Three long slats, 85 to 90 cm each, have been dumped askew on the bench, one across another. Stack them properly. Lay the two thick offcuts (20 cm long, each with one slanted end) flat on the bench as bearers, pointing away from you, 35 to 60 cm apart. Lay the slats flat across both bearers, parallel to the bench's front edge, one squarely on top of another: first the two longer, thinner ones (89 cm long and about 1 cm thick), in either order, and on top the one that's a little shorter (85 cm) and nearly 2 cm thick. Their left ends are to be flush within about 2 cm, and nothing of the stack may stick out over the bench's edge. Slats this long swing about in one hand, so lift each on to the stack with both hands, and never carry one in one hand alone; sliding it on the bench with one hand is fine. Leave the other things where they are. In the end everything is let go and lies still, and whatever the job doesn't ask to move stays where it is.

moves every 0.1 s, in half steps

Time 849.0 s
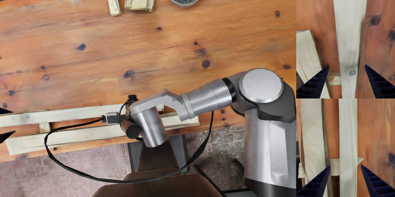C592 R474679233463593497489499599070e559599250 L346680220502600501489499599083e378590170

R480506500497500505500 L499506506500502502500
R481508502499502506500 L499508506
R485506501 L501506506
R490506500 L499504504
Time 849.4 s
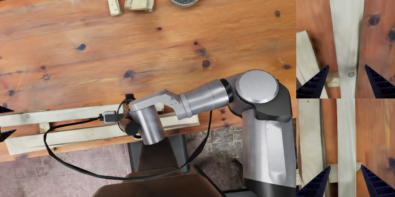C592 R471680234460591497490499600070e558601250 L346682221502600501490500599083e378591171

R488504500499500504500 L497504504
R490504500 L499504504
R492506498497500504500 L499504504
R492504498 L500504502
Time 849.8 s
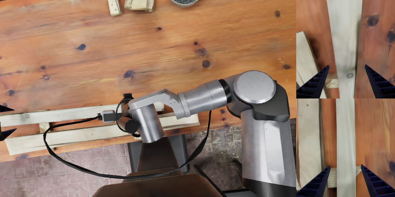C592 R469681234457590496490499599070e558602249 L345683222501600501490499599083e379592172

hold
hold
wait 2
R500508500 L500508500
R500514500 L500516500
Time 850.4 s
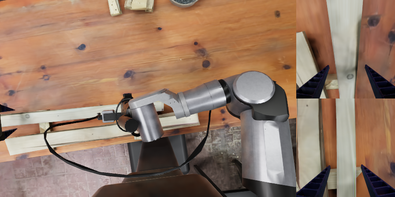C592 R468682234457590496490500599070e558602249 L345684222502600500490500599083e379593172

R502518502 L500518500
R500512500 L500510500
R500510500 L500508502
R500512500 L500510502
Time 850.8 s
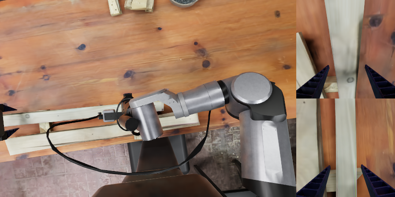C592 R468685234457590496490500599070e558604249 L345686222502600500490500599083e379594173

R502514500 L500512500
R502512500 L498512500
R500512500 L500512500
R500510500 L500510502
